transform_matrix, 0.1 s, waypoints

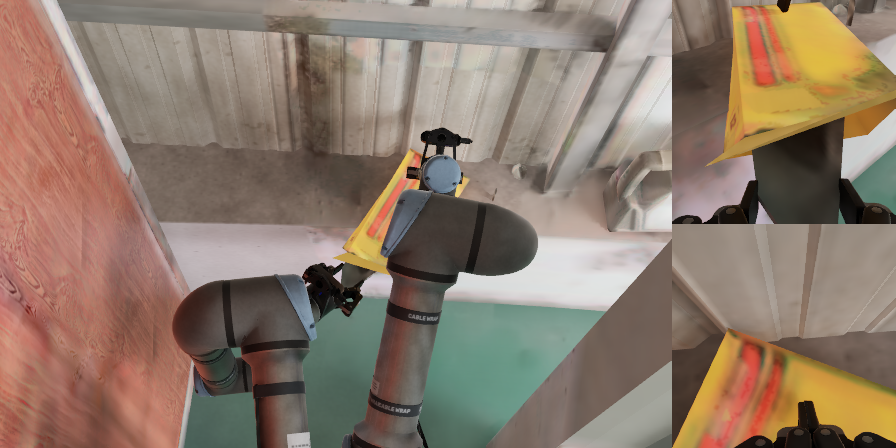R 710 -463 675, 39 -18 -91, -43 -91 0, 1. L 553 -210 623, 42 -73 -53, -87 -50 0, 58. Camera -95 33 2564, 37 -12 -92, -31 -95 0
right matrix: 0.819 -0.425 0.386 0.710 -0.386 -0.905 -0.177 -0.463 0.425 -0.004 -0.905 0.675; gripper: 0.001
left matrix: 0.267 -0.867 0.422 0.553 -0.462 -0.499 -0.733 -0.210 0.846 0.000 -0.534 0.623; gripper: 0.058

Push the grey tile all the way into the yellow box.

right matrix: 0.821 -0.425 0.381 0.711 -0.385 -0.905 -0.179 -0.463 0.421 0.001 -0.907 0.676; gripper: 0.000
left matrix: 0.266 -0.867 0.422 0.552 -0.461 -0.499 -0.734 -0.209 0.846 0.000 -0.532 0.624; gripper: 0.019
